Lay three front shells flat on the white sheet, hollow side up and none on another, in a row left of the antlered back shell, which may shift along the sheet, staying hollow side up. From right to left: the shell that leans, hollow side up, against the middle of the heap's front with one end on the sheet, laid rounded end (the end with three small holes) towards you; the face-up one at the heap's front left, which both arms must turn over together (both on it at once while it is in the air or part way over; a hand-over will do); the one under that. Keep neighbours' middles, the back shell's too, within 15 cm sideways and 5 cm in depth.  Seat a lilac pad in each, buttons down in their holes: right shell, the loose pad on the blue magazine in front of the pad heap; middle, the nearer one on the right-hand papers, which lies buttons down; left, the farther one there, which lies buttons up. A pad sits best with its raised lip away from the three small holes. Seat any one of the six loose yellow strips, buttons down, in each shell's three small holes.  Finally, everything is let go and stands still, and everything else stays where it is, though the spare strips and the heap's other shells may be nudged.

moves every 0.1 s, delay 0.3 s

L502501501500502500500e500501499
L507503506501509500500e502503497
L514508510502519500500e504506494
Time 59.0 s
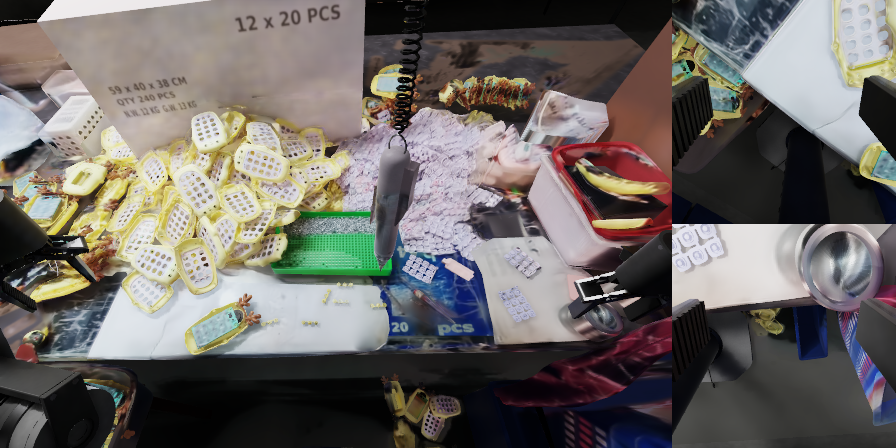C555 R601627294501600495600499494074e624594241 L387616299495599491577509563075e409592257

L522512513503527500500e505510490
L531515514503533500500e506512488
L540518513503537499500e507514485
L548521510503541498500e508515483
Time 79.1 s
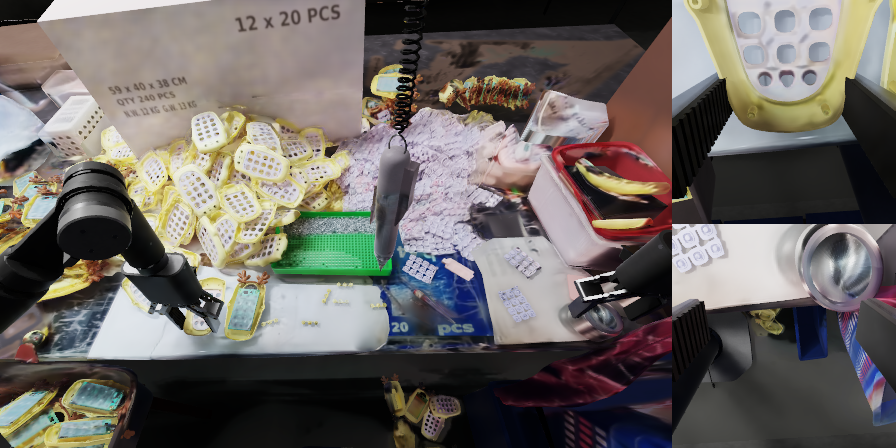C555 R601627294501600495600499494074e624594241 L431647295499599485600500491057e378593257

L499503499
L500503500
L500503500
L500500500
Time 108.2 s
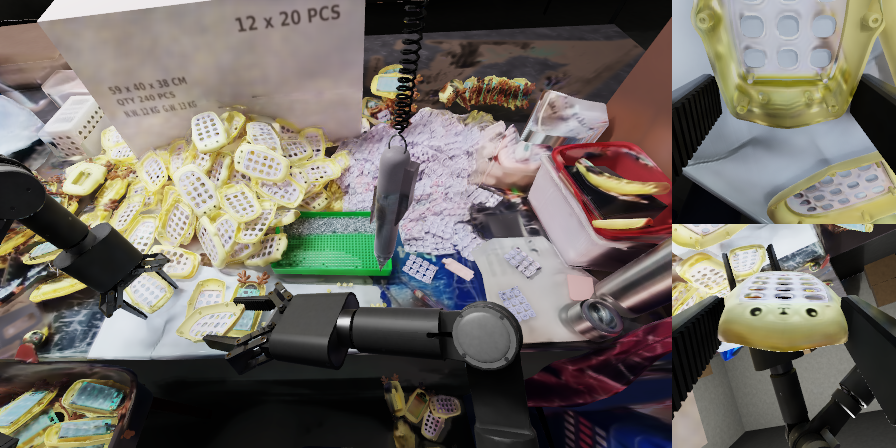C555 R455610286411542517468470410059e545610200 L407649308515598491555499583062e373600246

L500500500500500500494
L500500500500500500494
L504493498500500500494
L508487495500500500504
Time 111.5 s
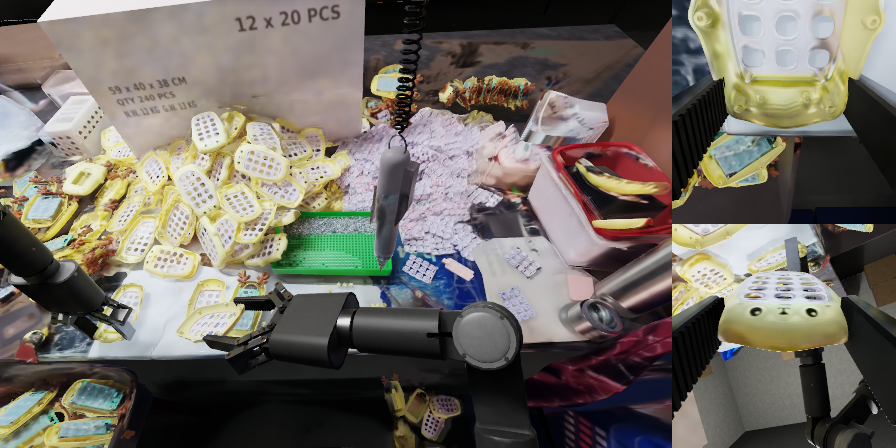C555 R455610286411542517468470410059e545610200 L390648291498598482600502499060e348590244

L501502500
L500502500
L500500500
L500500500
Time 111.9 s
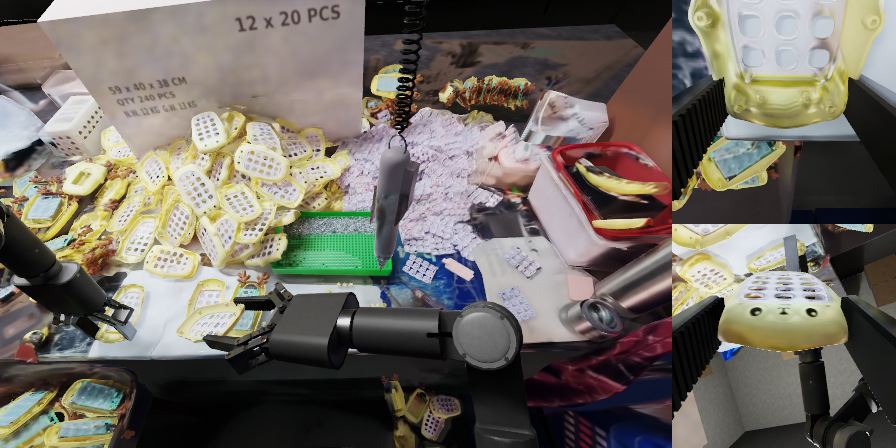C555 R455610286411542517468470410059e545610200 L390649291498598482600502499060e348590244

L500500500
L500498500
hold
L500500500500500500515
L500500500500500500515
L500500500500500500512
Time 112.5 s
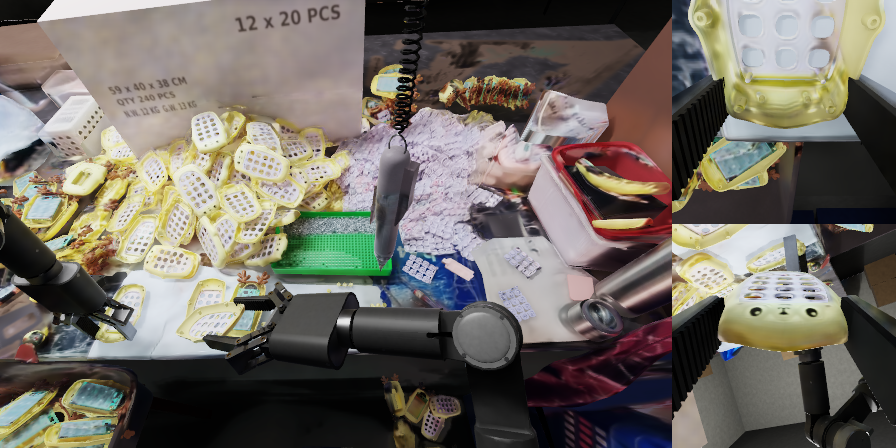C555 R455610286411542517468470410059e545610200 L390649291498598482600502499061e348590244

L500500500500500500505
hold
hold
hold
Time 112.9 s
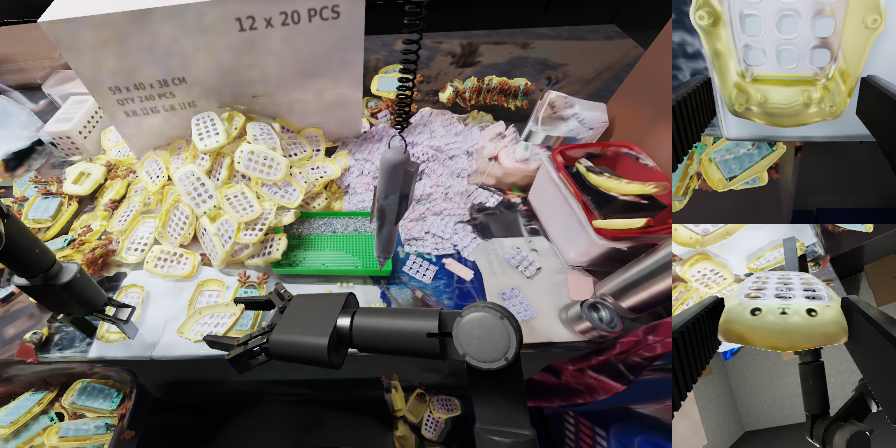C555 R455610286411542517468470410059e545610200 L390649291498598482600502499073e348590244

L500493500
L500486500
L517475493
L533466484
L524479491501478504500
L507494500503455508500
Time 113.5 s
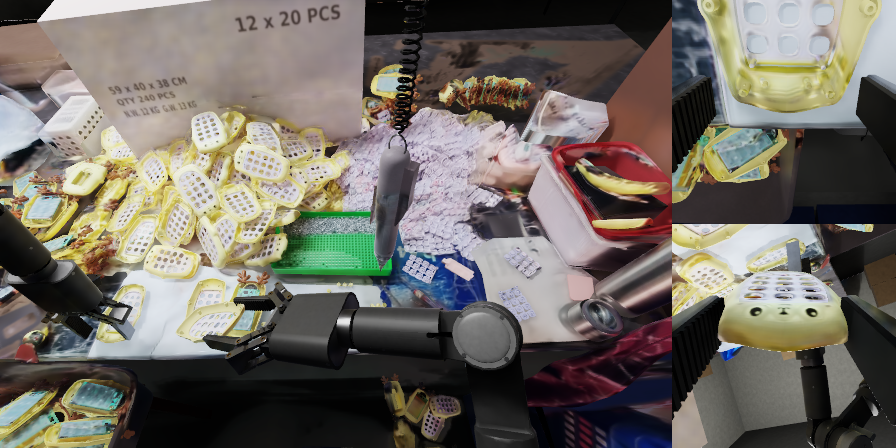C555 R455610286411542517468470410059e545610200 L392643289497598481600503500073e350590245

L503500500503450509500e518515496
L504500498503449509500e538526493
L503500498502474504500
L513503497501497497500e502502499
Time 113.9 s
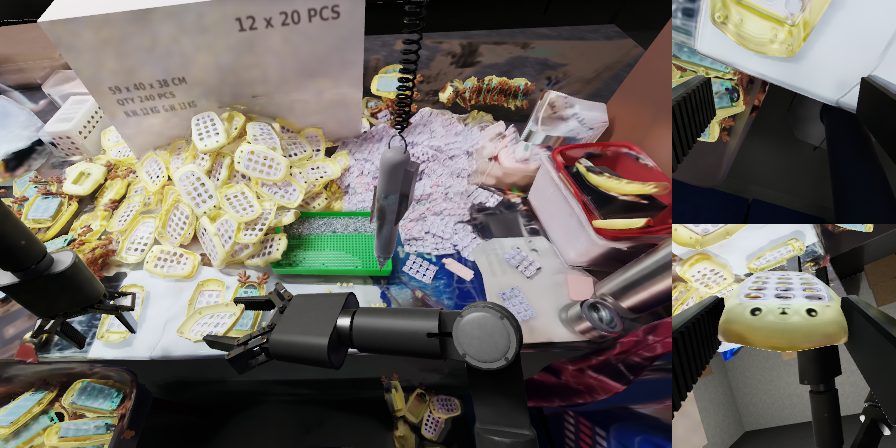C555 R455610286411542517468470410059e545610200 L398637287497598481583513554073e360594247

L508501498e475487504
Le465483506
Le465483506
Le466484506
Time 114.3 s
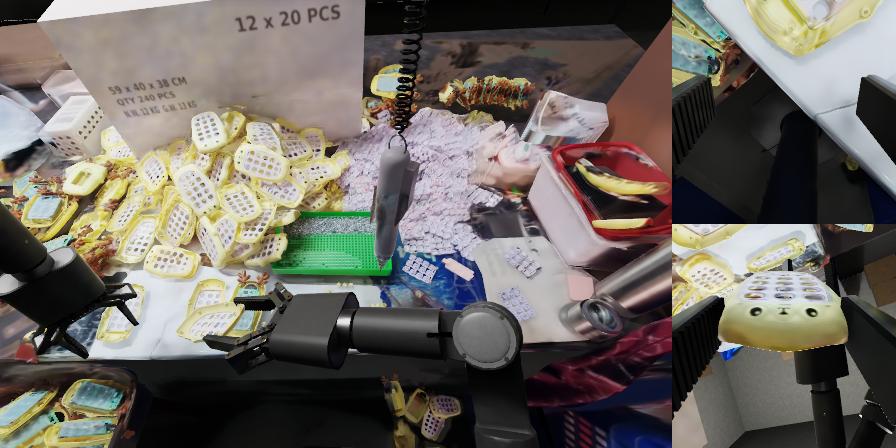C555 R455610286411542517468470410059e545610200 L398637286497598481569515571073e374602244

Le466483506
Le465483506
Le465483506
L503499501500498499500e516505499
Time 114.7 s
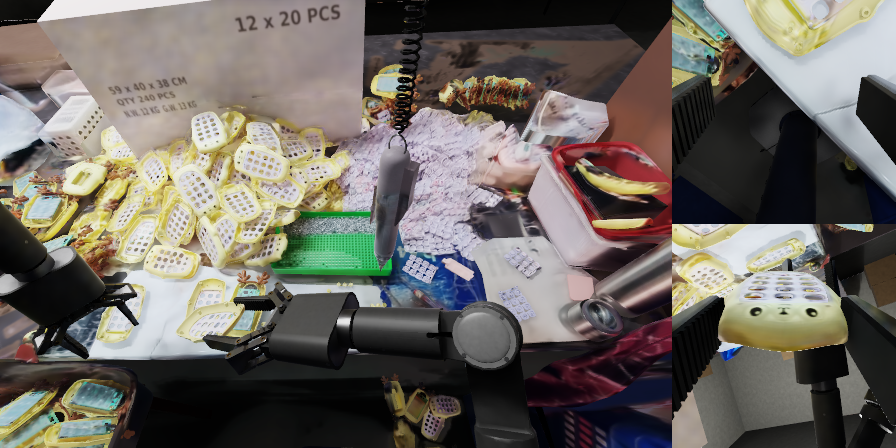C555 R455610286411542517468470410059e545610200 L398637287498598481568515572073e375602244

L512496504499495497500e521502504
L527491506497490495500e518495512
L535485509495487494500e519489519
L542480511493486492500e523485522
L547474511492485491500e525482524
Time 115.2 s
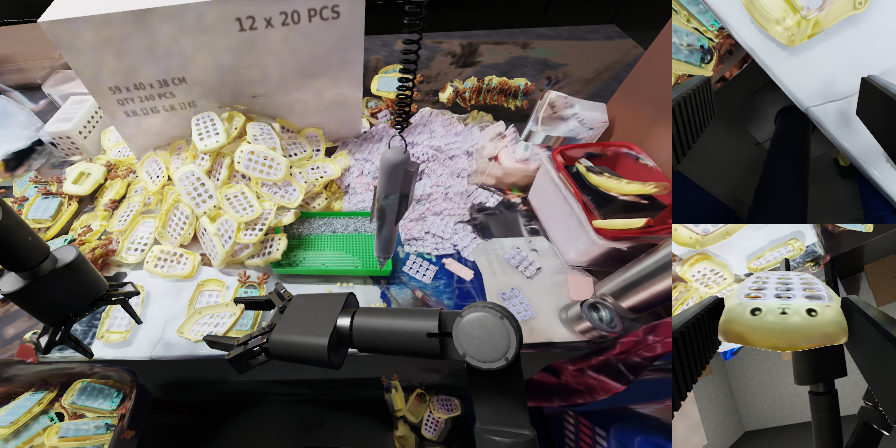C555 R455610286411542517468470410059e545610200 L403636287503598479562515577073e381602246

L550469510491485492500e526480524
L549467508490486493500e527478523
L545467506490489493500e525479520
L539469503491491494500e521481516
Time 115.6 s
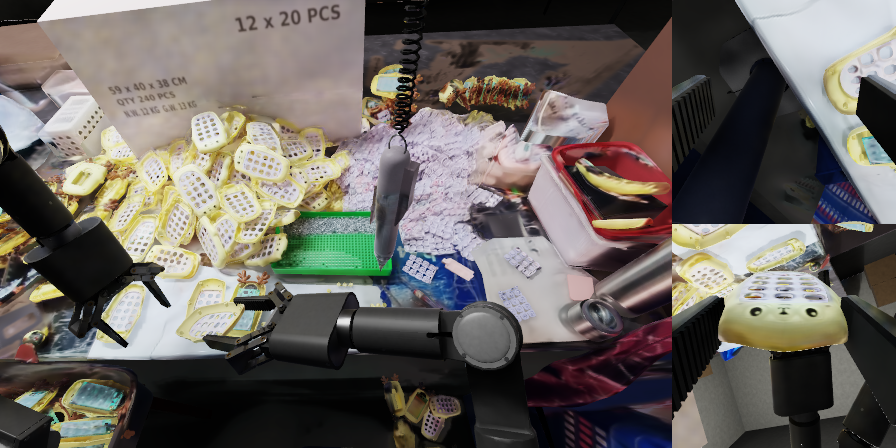C555 R455610286411542517468470410059e545610200 L423626290520593469544520588073e390595255

L530475501493494496500e516485512
L518485501496497498500e510491507
L507494501e504496503
L501498500
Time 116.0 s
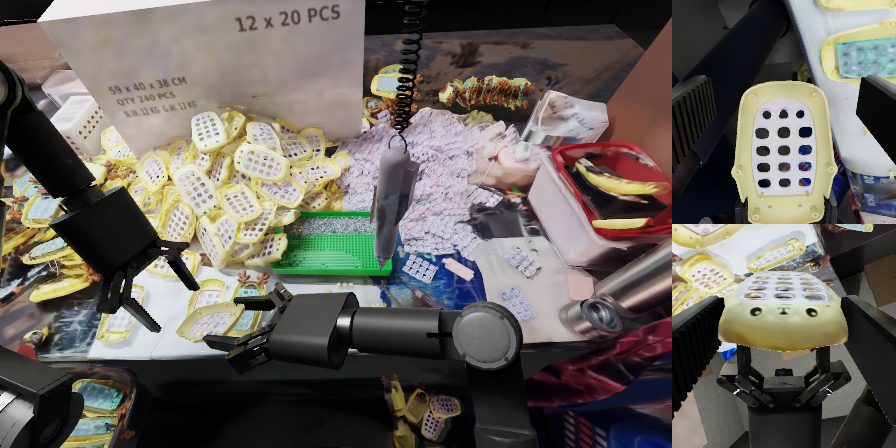C555 R455610286411542517468470410059e545610200 L439614291532586460533530590073e398588261

hold
hold
hold
L503508496499500498500e499506495
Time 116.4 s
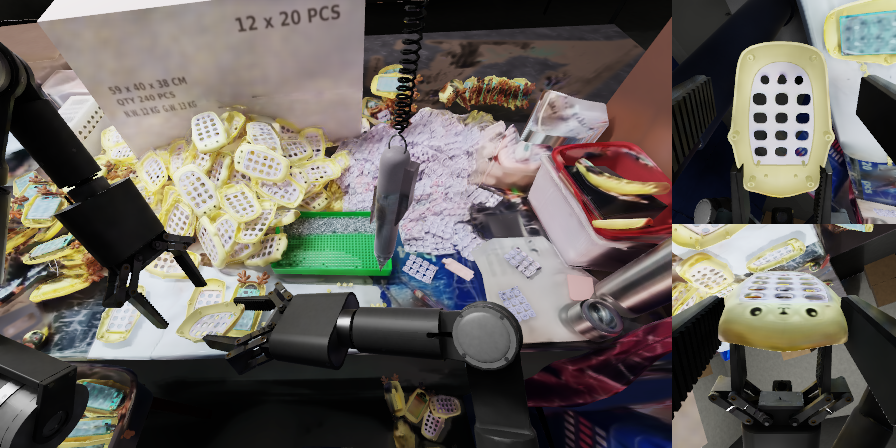C555 R455610286411542517468470410059e545610200 L441612291533585459532531590073e400588262

L508522489498500495500e499519485
L508525486498500495500e499521482
L504513491498500497500e499512490
L501503497
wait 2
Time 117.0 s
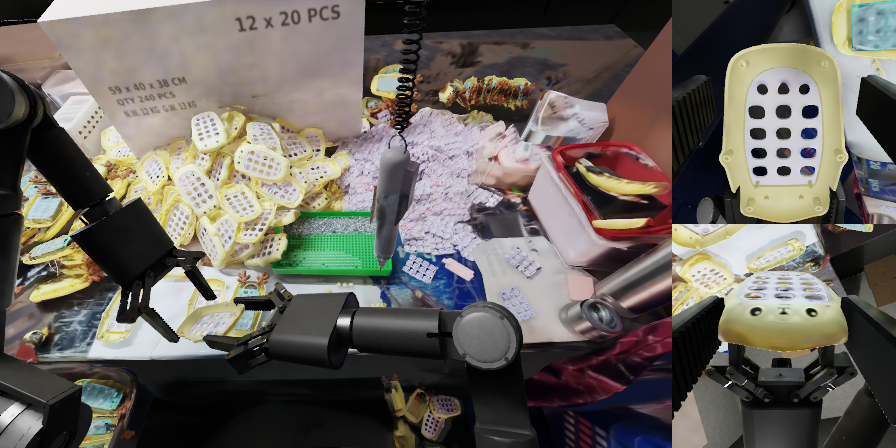C555 R455610286411542517468470410059e545610200 L444619287538582457534532589073e400592258

hold
L500500500500500500494
L500500500500500500494
L500500500500500500488
L500500500500500500488
L500500500500500500488
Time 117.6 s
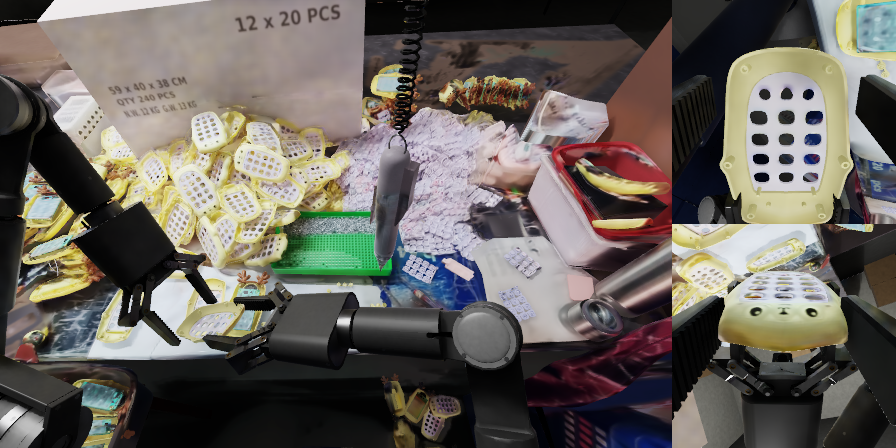C555 R455610286411542517468470410059e545610200 L444619287538582456534532589066e400593258

L500500500500500500488
L500500500500500500494
L500500500500500500494
L500500500500500500494
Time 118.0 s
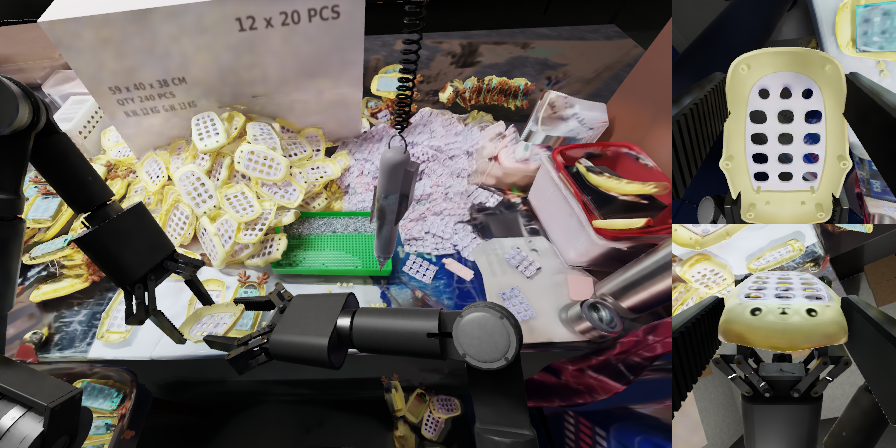C555 R455610286411542517468470410059e545610200 L444619287538582457534532589058e400593258

L500500500500500500504
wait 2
R500500500500500500515
R500500500500500500515
R500500500500500500512
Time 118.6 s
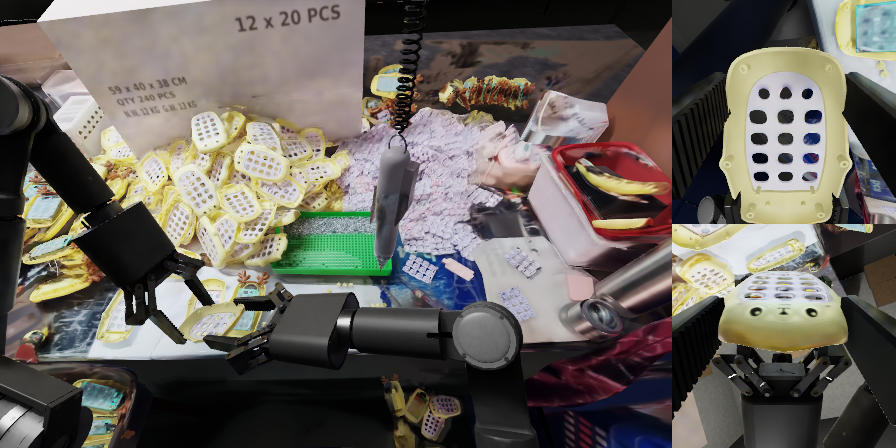C555 R455610286411542517468470410060e545610200 L444619287538582457534532589058e400593258

R500500500500500500505
hold
hold
hold
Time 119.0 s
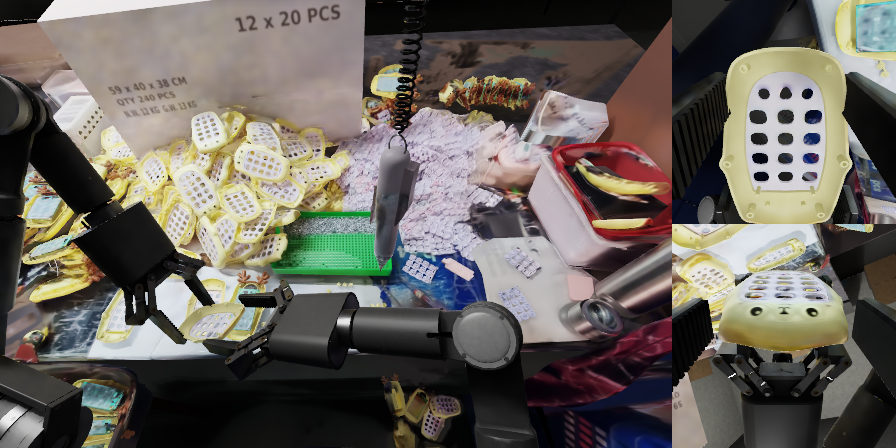C555 R455610286411542517468470410072e546611201 L444619287538582457534532589058e400593258

R517483497
R534467495
R523479499e557517531
R509501501503499497500e532508516
R503504500
hold
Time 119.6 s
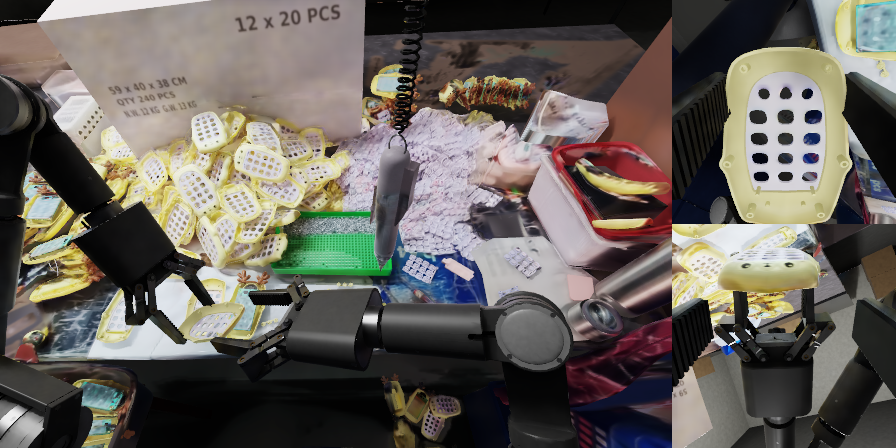C555 R463600284410541518468469411072e553613205 L444619287538582457534532589058e400593258

hold
hold
L499501501501500500500e499501499
L497503503503502500500e496501499
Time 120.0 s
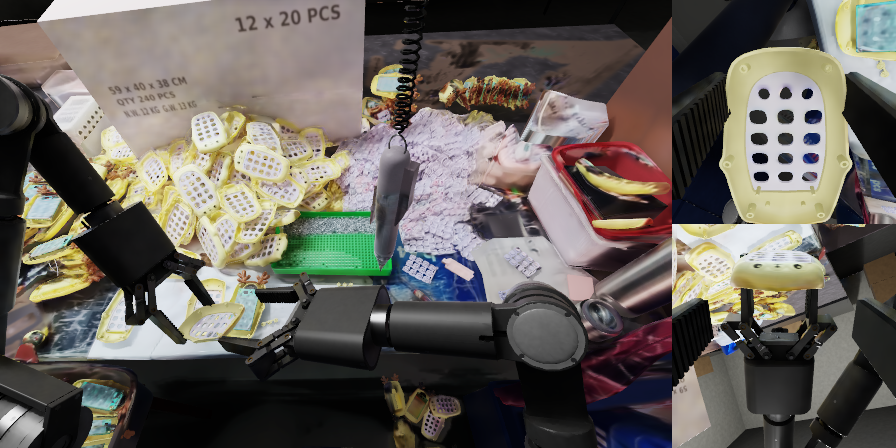C555 R464601284411542517468470410072e560614208 L444619287538582457534532589058e399593258

L494506506505505500500e492501500
L491510509508508500500e489501500
L487513511510510500500e485502499
L484514512511512501500e482501499
L482516514513514501500e480501499
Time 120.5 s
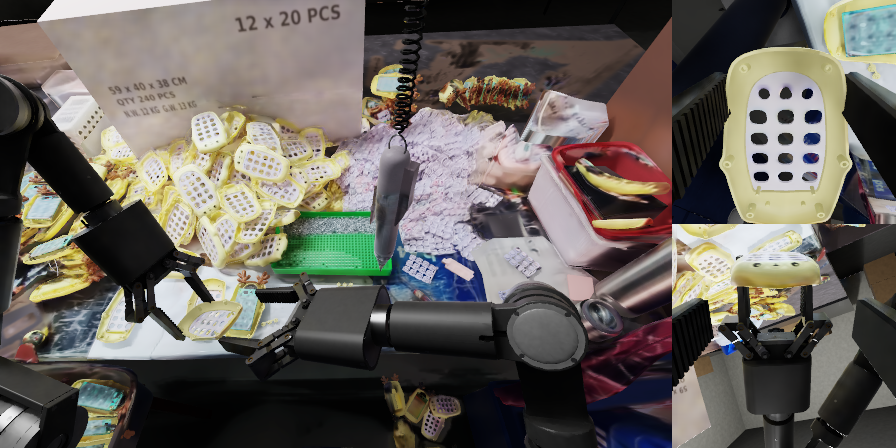C555 R464601284411542517468470410072e560614208 L442621290536585461541524588058e397593258

L479517516514517501500e478501498
L477518516513519503500e476500498
L476519516513520504500e475499498
L475518515513521504500e475499496
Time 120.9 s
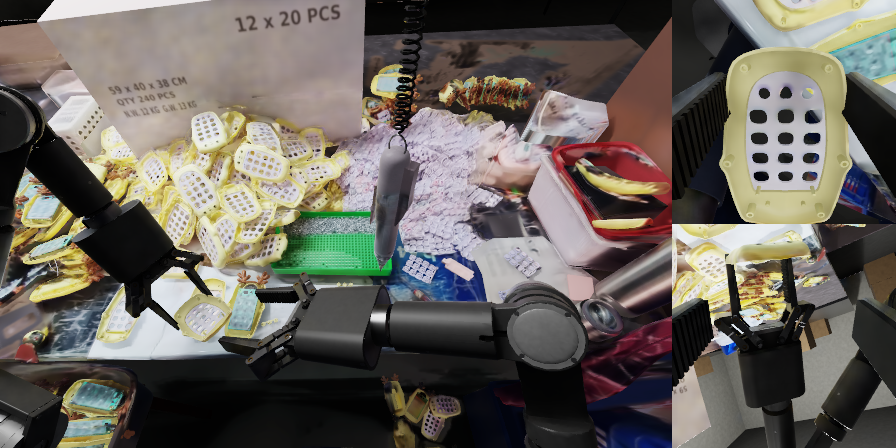C555 R464601284411542517468470410072e560614208 L434629297527592472564504577058e387593257

L474518514513522504500e475499495
L474517514512523504500e475498495
L475516512510523505500e477497496
L477515511509522506500e479496497
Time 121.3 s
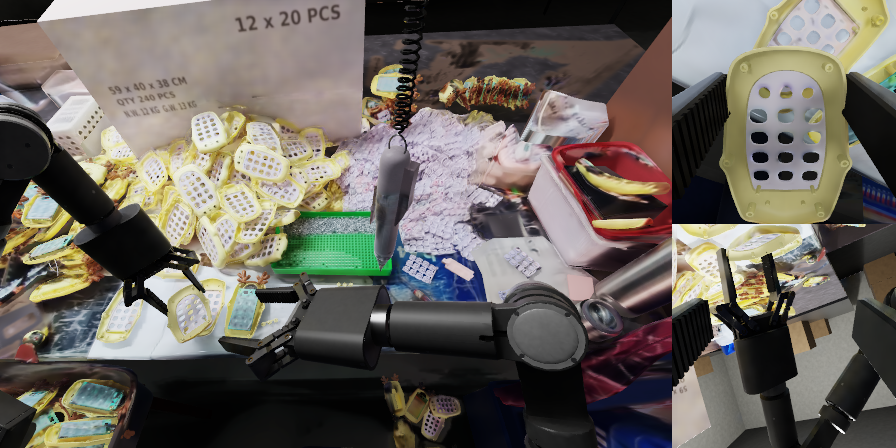C555 R464601284411542517468470410072e560614208 L425636304517597484584494554058e379592257

L479514509507521506500e481496497
L481512507506519505500e483497496
L484510506505517504500e485497496
L487508504503514504500e488497497
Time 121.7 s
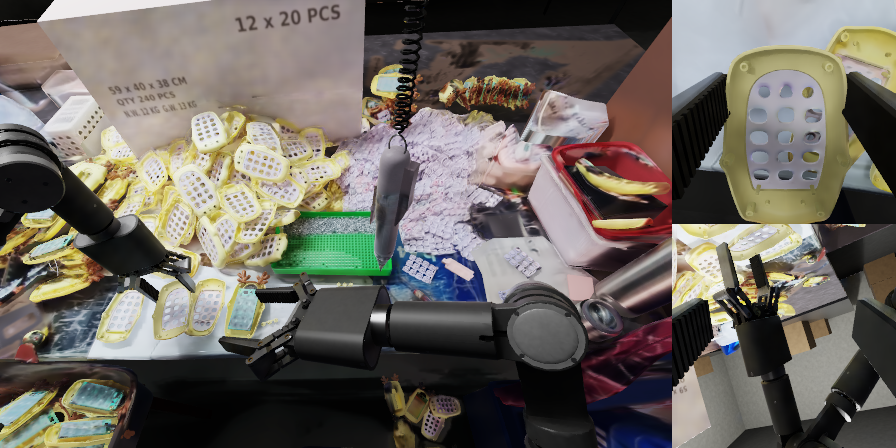C555 R464601284411542517468470410072e560614208 L416642310505600495598496517059e369591255

L490506503502509503500e491498498
L494503501502505502500e494499498
L497501500e497500499
hold
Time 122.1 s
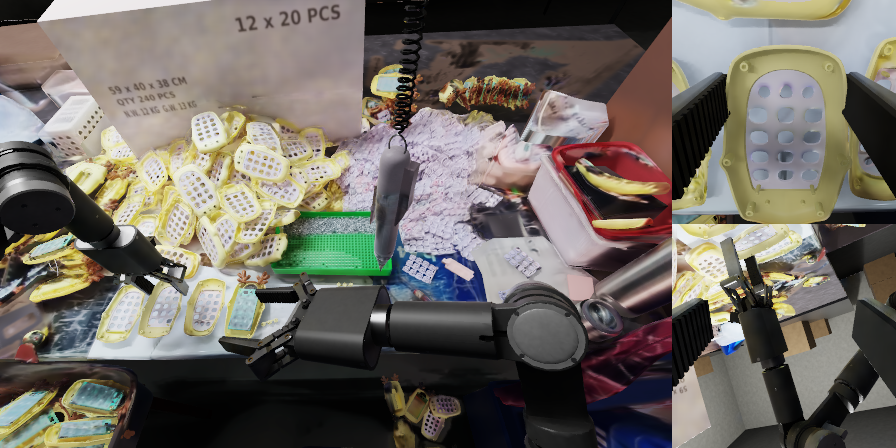C555 R464601284411542517468470410072e560614208 L411645312501600499600499499059e365590254

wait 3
L500501500
L500502500
L500503499
L500503499
L500503500
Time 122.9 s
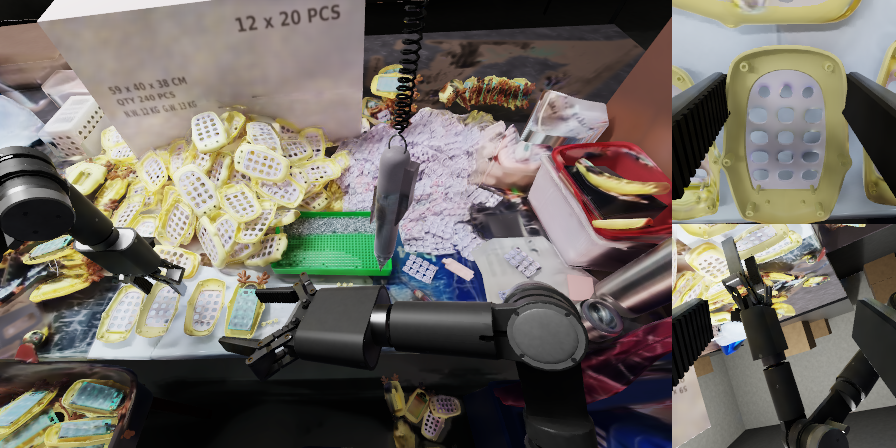C555 R464601284411542517468470410072e560614208 L411646312500600501600500497059e364590254

L501502500
L500502500
L500503500
L500503499
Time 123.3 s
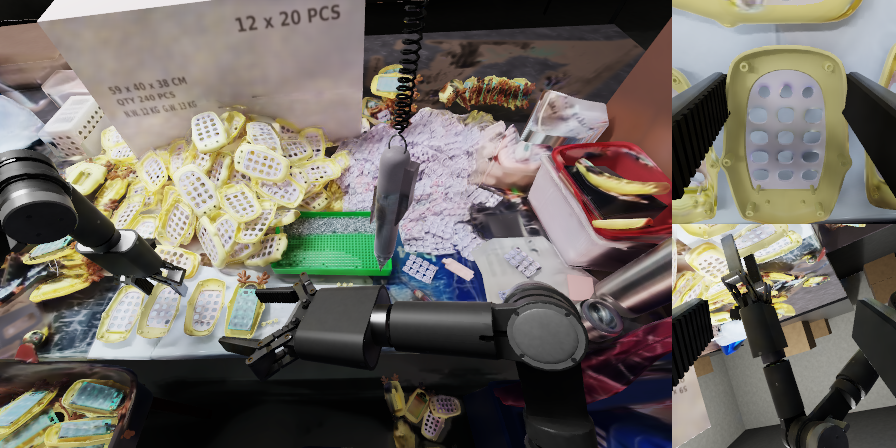C555 R464601284411542517468470410072e560614208 L411647312500600501600500497059e364591253

L500503499
L501502500
L500502500
L500503500
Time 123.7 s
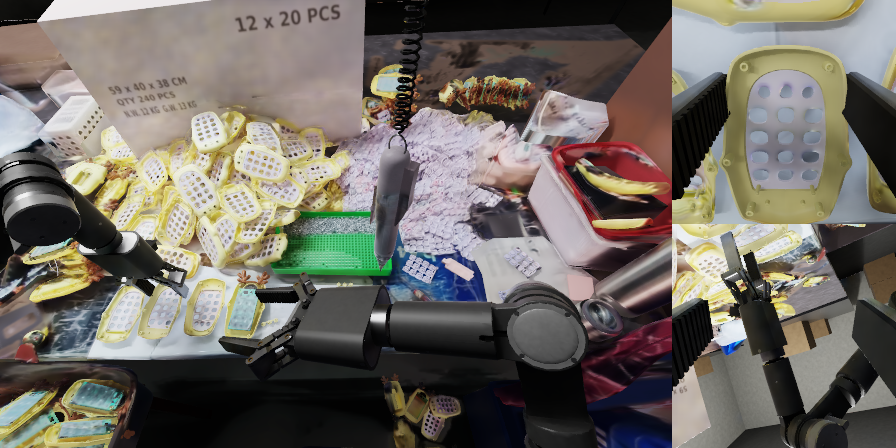C555 R464601284411542517468470410072e560614208 L411648312500600501600500497059e364591253

L500503500
L500503499
L500500500
L500500500
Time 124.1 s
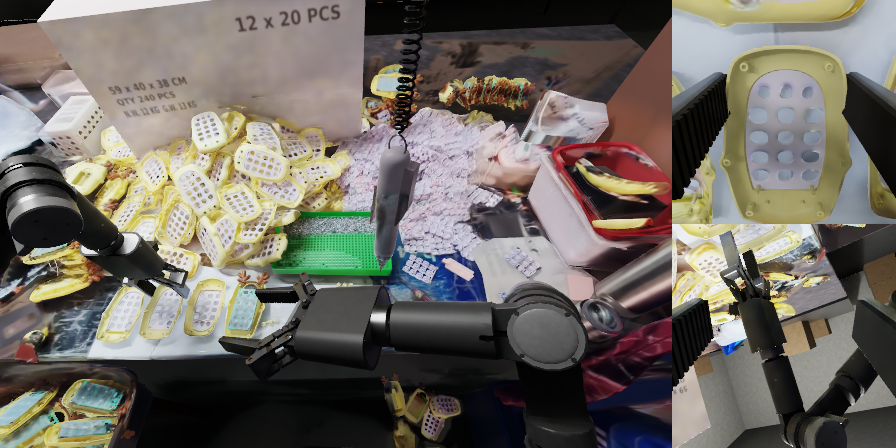C555 R464601284411542517468470410072e560614208 L411649312500600501600500497059e364591253

L500500500
L500499500
hold
L500500500500500500517
L500500500500500500517
L500499500500500500513
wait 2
